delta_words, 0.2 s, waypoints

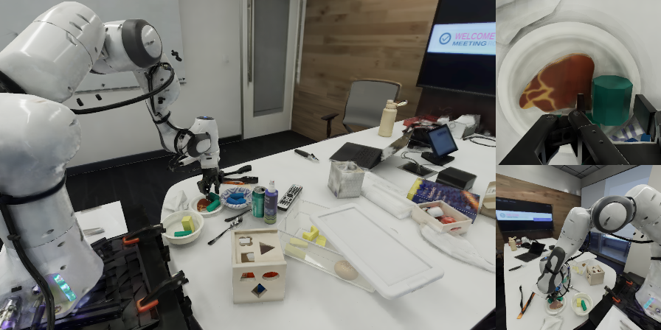R -153 616 944, 1 100 0, 59 0 80, 52. Camera 655, 0 45 90, 100 0 0

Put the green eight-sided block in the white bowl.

R left 1 down 6 away 3 tipaway 0 open 1
